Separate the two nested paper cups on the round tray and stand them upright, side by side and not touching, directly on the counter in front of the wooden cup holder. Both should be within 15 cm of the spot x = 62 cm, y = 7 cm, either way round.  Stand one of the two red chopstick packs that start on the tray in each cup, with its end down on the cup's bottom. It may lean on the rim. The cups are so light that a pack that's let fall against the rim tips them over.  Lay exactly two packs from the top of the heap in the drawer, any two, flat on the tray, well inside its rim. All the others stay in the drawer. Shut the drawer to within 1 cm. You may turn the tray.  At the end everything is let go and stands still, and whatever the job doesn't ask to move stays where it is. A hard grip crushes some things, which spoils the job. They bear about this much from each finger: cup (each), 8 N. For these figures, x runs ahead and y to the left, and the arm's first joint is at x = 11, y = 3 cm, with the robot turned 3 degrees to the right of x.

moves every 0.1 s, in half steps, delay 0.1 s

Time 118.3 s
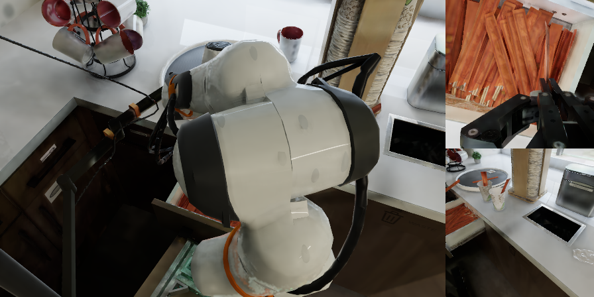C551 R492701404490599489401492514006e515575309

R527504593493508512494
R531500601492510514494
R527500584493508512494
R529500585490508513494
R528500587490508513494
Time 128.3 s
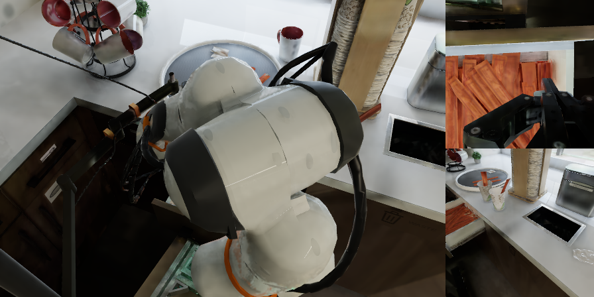C551 R473715385487598489411493546000e512575307

R447508438505502493500
R453504451504502495500
R452506448505502493500
R451506446505502493500
R447508440505502493500
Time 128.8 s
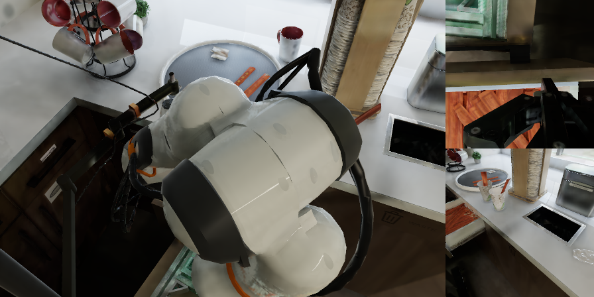C551 R467718373491599488410498545000e511575301

R451506450504502495500
R460518471505504498500
R468526489504504500500e480500524
R472534500e475500542
R473536504
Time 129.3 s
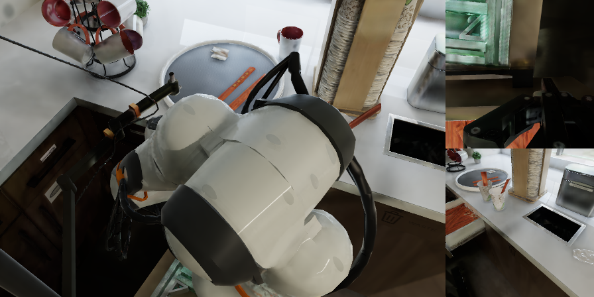C551 R463722364495599488410500544000e510575299

R471534508
R470530510
R468526509
R468524509
R468522509
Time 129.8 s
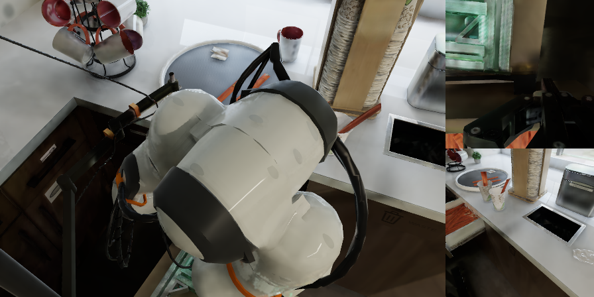C551 R463727363495599489410501544000e508575304

R470520510
R470514510
R472510510
R471506512
R471502512
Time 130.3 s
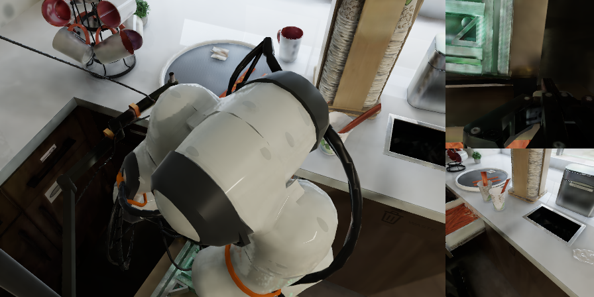C551 R463730362495599488410501544000e506575308

R471502512
R471500512
R472500510
R478500511
R486500509
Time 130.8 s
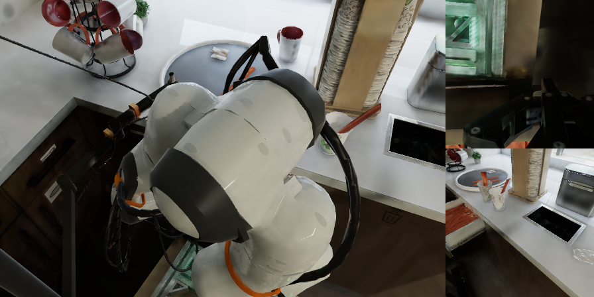C551 R461730363494599489411500545000e506576309

R493500506
hold
hold
hold
R503498499
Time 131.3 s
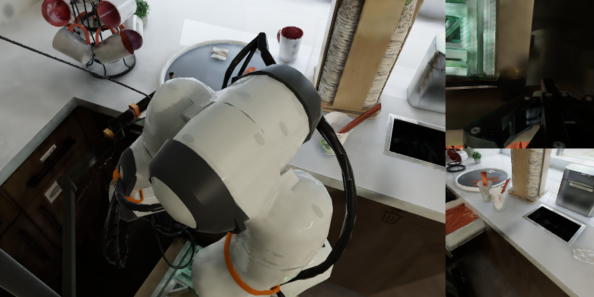C551 R459730364494599489411499546000e505576312

R503498499
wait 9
R503500497
R503500497
R503500497
hold
hold
hold
